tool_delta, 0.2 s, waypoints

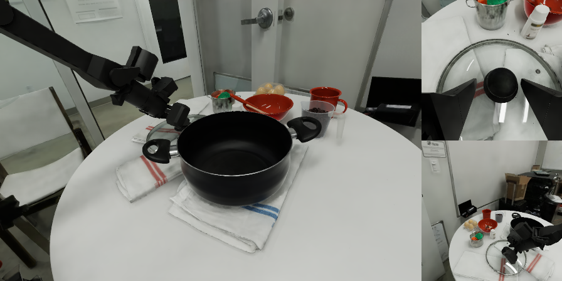R -130 286 569, 46 74 48, 73 0 -69, 65. Camera 351, -6 55 83, 99 11 0

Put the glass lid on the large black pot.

R499499505500500500491
